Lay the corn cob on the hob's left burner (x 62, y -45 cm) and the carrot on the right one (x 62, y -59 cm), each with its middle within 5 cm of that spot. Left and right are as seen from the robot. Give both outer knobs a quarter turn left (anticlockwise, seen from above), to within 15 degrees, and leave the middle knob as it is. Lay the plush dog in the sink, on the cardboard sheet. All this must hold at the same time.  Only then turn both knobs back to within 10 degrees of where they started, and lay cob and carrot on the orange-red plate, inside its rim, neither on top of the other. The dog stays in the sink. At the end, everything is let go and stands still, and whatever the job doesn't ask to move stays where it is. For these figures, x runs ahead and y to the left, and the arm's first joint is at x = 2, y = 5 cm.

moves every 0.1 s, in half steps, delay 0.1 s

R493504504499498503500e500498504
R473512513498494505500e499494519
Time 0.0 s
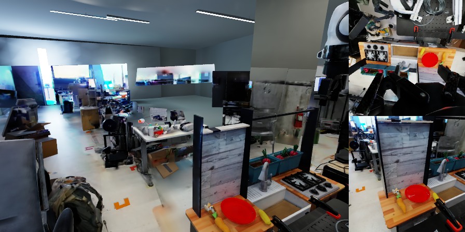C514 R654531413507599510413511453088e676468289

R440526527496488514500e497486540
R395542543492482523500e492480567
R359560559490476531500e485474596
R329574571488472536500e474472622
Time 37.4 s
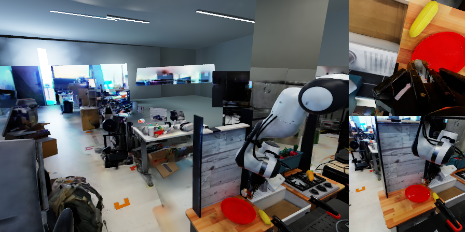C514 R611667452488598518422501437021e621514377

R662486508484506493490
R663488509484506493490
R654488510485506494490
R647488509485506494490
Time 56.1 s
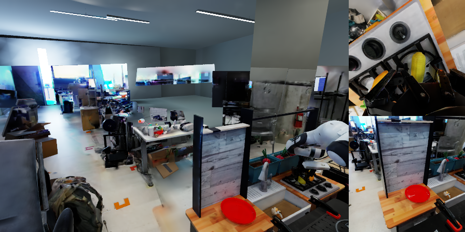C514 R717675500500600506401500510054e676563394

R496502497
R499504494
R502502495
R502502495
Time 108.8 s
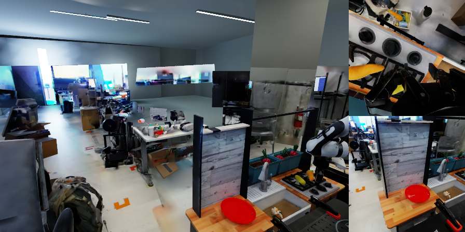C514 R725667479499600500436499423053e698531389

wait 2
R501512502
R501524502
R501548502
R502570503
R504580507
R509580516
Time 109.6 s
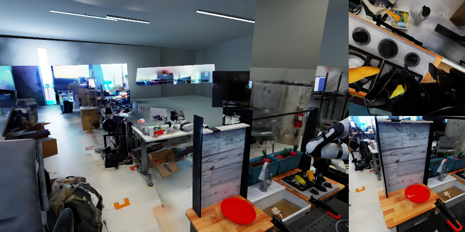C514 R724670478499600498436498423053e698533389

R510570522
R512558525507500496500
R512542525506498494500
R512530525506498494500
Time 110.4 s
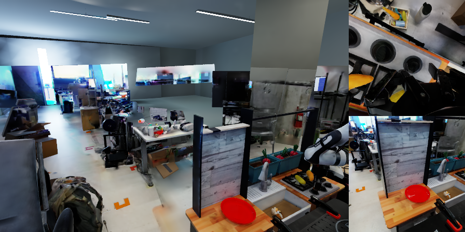C514 R724680478498600498436497423051e698542390

R511518515505500497460
R505514509503500498462
R499514503502500499469
R499514503502500499469
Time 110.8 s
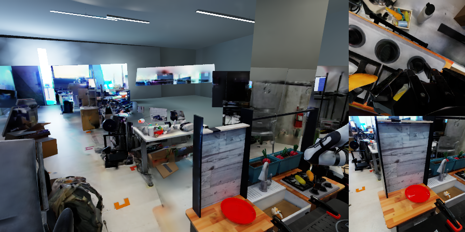C514 R725680479500600499436499423032e697543390

R499514503502500499469
R499514503
R499514503
R499514503
R499514503
R499514503
R499514503
R499514503
R499514503
R499514503
R499514503
R499514503
R499514503
R499514503
R499514503
R499514503
R499514503
R499514503
R499514503
R499514503
R499514503502516499490
R499514503502530499490
R499514503502554499490
R499514503502570499490
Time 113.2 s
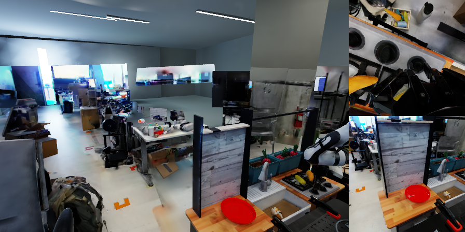C514 R725680479500600499431499427032e697543391

R501514502502584499490
R501514502502594499490
R501514502502602499490
R501514502502606499490
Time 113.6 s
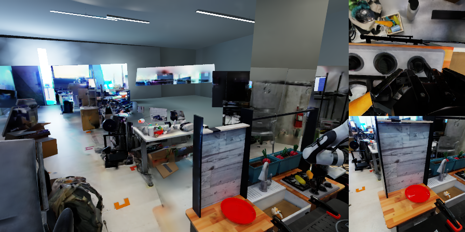C514 R725680479500600499411499454032e694544392

R501514502502606499490
R501514502502606499490
R501514502502600499490
R503514501500596500490
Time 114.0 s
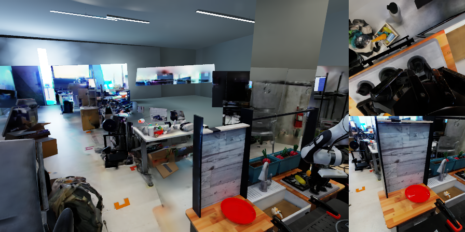C514 R725680479500600499400500510032e690544393

R503514501500582500490
R502514499500572500490
R502514499500550500490
R502514499501532502490
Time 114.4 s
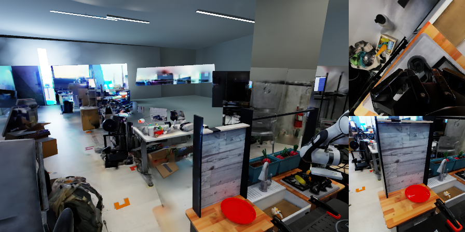C514 R725680479500600499410500543032e688544394

R502514499501518502490
R502514499501512502490
R502514499501510502521
R502514499501510502522
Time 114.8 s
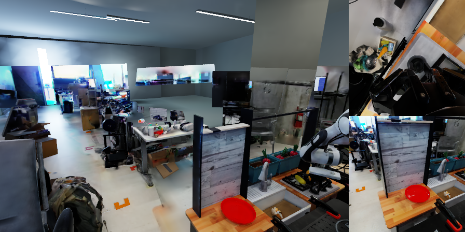C514 R725680479500600499414501552032e687545394

R502514499501510502521
R501512497501510502513
R501504497501508502500
R498496501
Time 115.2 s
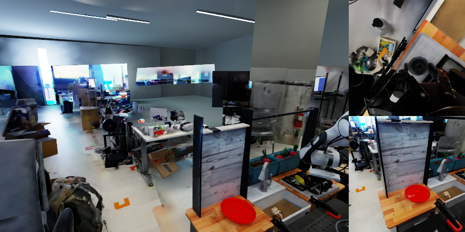C514 R725683479500600500415501553053e687546394

R498492501
R500490500
R498492501
R498492501
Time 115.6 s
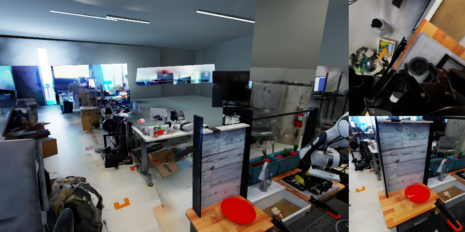C514 R726683479500600500417500555053e688547394

R498492501
R498492501
R498492501
R498492501
R497492499
R497494499
R497494499
R495496498
R495498498
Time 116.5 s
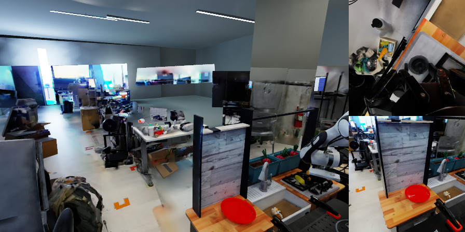C514 R726682479500600500417500556052e688546394

R495500498
R495500498
R495502498
R495502498
R496502497
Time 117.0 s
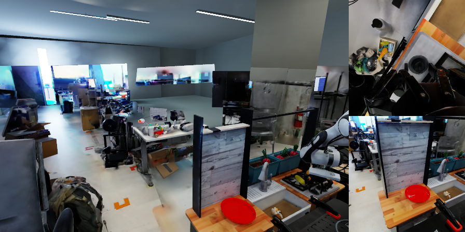C514 R726682479500600500417500556052e688546394

R496504497
R497504499
R497506499
R499506498
R499504498500498500460
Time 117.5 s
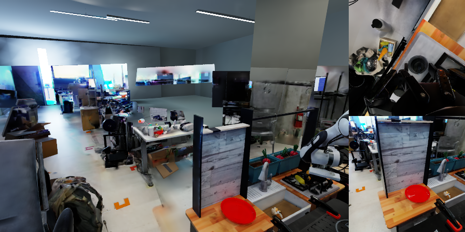C514 R726681479500600500417500556052e688545394

R499502498500498500460
R501502497499498498460
R505500497499498498461
R502502499499498498466
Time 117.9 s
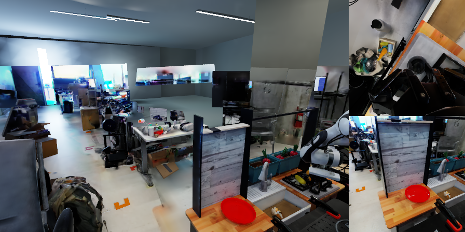C514 R725681479499600500417499556035e688545394

R502502499499498498465
R502502499499498498465
hold
R502502499499510498490
R502502499499524498490
R502502499499536498490
R502502499499542498490
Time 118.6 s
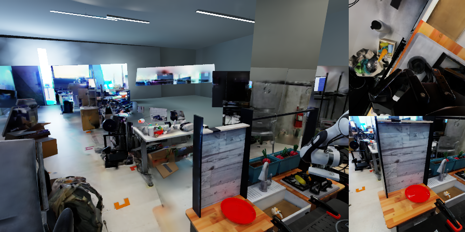C514 R725681479499600500418499558036e688545394

R502502499499532498490
R502502499499522498490
R502502499499512498490
R502502499499508498490
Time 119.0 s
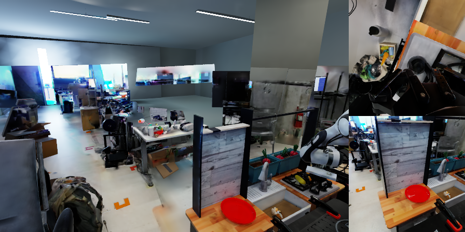C514 R725681479499600500428499569035e687545394

R502502499499506498518
R502502499499506498518
R502502499499506498518
R507502496498504497510
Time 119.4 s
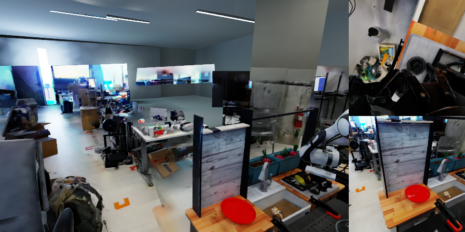C514 R725681479499600500430499571048e687545394

R500500504
R500500504
R501500506
R501500506
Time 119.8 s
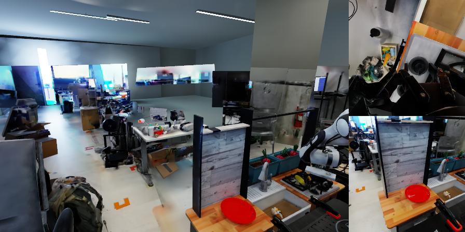C514 R725682479500600499431501572053e686545394

R501500506
R501500506
R501500506
R501500506
R501500506
R501500506
R501500506
R501500506
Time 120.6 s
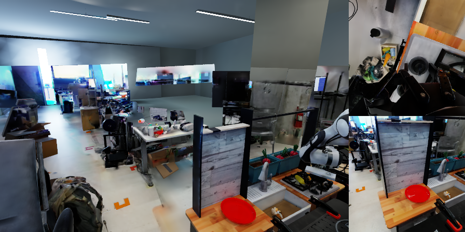C514 R725681479500600499431501572053e686545394

R501500506
R501500506
R501502506
R501502506
R501500506
R501502506
R501502506
R501502506
R501500506
R501502506
R501502506
R501484506
R501468506
R501430506
R500394504
R494380506503492501500
R491384491498486501500
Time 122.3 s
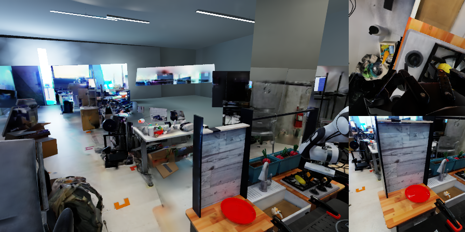C514 R725674483501600502431499572053e685542394

R484418488497466499500
R481450495496446497500
R474476510499426494500
R469490527502412492500
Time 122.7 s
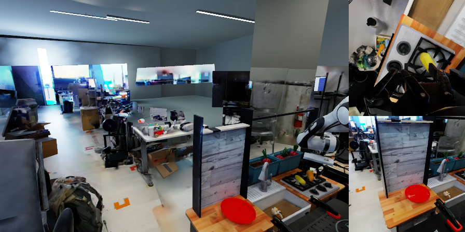C514 R722661490500600506420497560053e684534394

R473494534502414492500
R483496539505422493500
R498502529505440493500
R508508518503454494500
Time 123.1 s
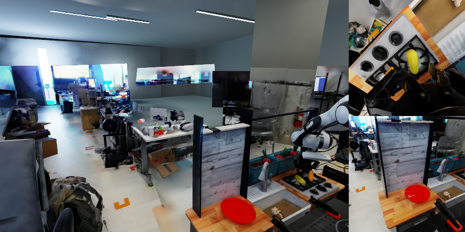C514 R715659497500600509404498529053e682534395

R518512504500470496500
R522512494499480498500
R524510489499488498500
R523510485497490499500
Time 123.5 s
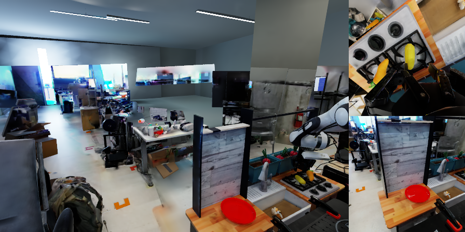C514 R713659501500599511401499514053e683537395

R521508484496492497500
R520508482496492497500
R516506484496494497500
R509504488
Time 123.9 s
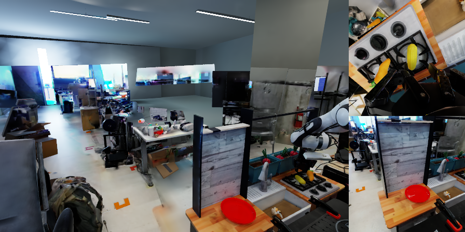C514 R715659500501599511401500511053e684537395

R502502492
R497500495
R495500496
R498498497
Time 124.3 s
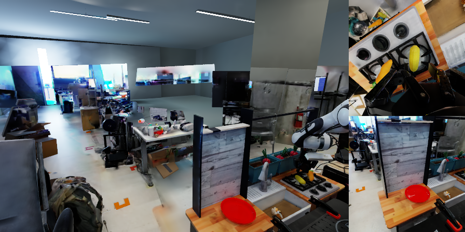C514 R716660499501599510400500509053e685538394

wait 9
R500510500
R501524502
R504548507
R505572513
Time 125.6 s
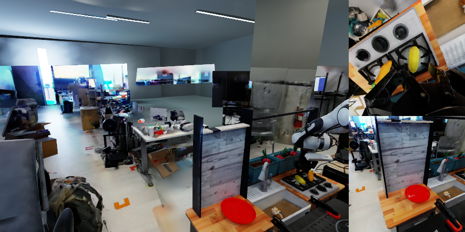C514 R716660499501600510400500509053e685538394

R505582518
R508582523
R509572525
R509558525
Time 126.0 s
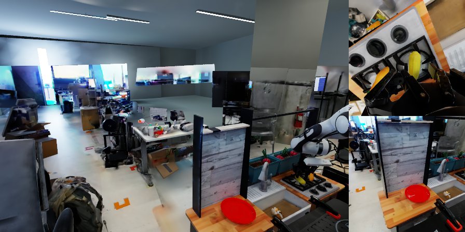C514 R715669498500600508400500509053e685545395

R509540525
R510526522504504500500
R508516518
R509510516
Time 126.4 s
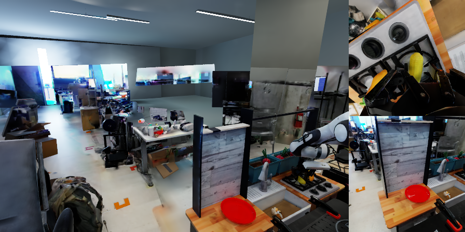C514 R716675499501600508400500508053e685553394

R508510514504504500460
R507510512504504500460
R507508512504504500460
R504502516504502500461
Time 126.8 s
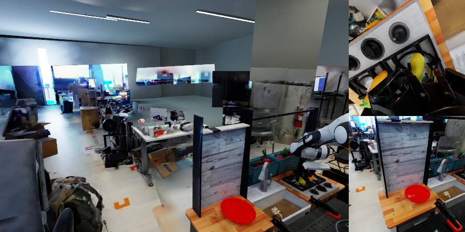C514 R716676499501600508400500509035e685555394

R503494517504502500471
R501496511503500501474
R498496505501500502474
R499496503500500500474
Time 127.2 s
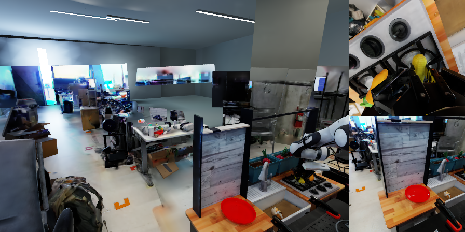C514 R717677501501599510401500510027e685558393

R498496501
R497496499
R498498497
R498498497
